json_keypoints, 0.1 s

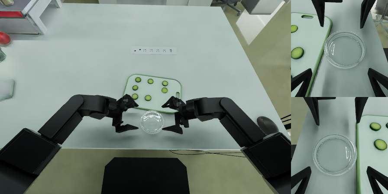R 419 -69 49, 3 79 -62, 100 -3 0, 99. L 420 56 50, 3 -79 -62, -100 -3 -1, 99. Base. Camera 218 22 577, 49 -1 -87, 1 -100 2
{"right": {"points": [415.3, -163.1, 122.8, 358.9, -66.9, 48.5, 478.2, -70.8, 48.7]}, "left": {"points": [416.7, 150.7, 124.4, 360.6, 54.6, 49.9, 479.7, 58.3, 50.7]}, "base": [0.0, 0.0, 0.000]}

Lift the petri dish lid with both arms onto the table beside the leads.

{"right": {"points": [415.5, -158.1, 121.8, 356.6, -62.8, 48.1, 476.5, -64.3, 47.9]}, "left": {"points": [416.7, 145.2, 124.3, 357.4, 50.0, 50.8, 476.7, 50.3, 51.1]}, "base": [-0.2, 0.0, 0.000]}
